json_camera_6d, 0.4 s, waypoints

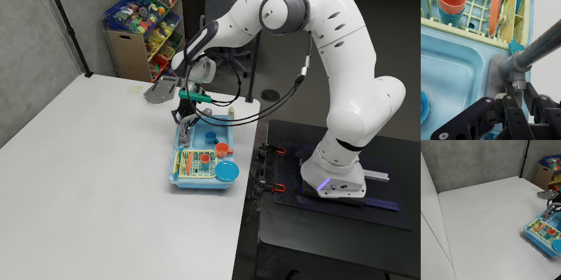R -121 -38 1039, -18 97 16, -95 -13 -30, 18. Camera 908, 0 -65 -76
{"arm": {"position": [-0.121, -0.038, 1.039], "rotation": [0.271, 0.208, -0.940, -0.945, -0.127, -0.301], "gripper": 0.018}}

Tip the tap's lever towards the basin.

{"arm": {"position": [-0.120, -0.036, 1.039], "rotation": [0.360, 0.260, -0.896, -0.871, -0.250, -0.423], "gripper": 0.000}}
